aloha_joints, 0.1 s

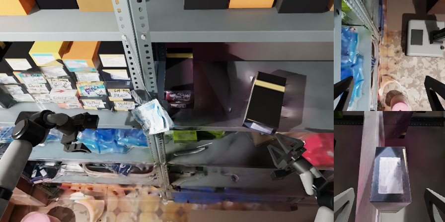R joints 7 62 40 -96 0 -59 -31, 516 -392 30, 78 63 0, -1 2 100, 89. L joints -8 129 28 -110 69 9 -89, 467 274 81, 2 -44 -90, -100 -5 0, 89. Torso joints 640. Base. Camera 86 -53 816, 57 7 -82, 7 -100 -4
[-0.139, 2.250, 0.487, -1.914, 1.208, 0.162, -1.554, 0.99, 0.121, 1.085, 0.706, -1.673, -0.004, -1.032, -0.545, 0.99, 0.640, 0.000, 0.000, 0.000]

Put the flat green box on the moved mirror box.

[-0.139, 2.250, 0.487, -1.914, 1.208, 0.162, -1.554, 0.99, 0.243, 1.005, 0.796, -1.847, -0.042, -0.914, -0.547, 1.00, 0.640, 0.000, 0.000, 0.000]
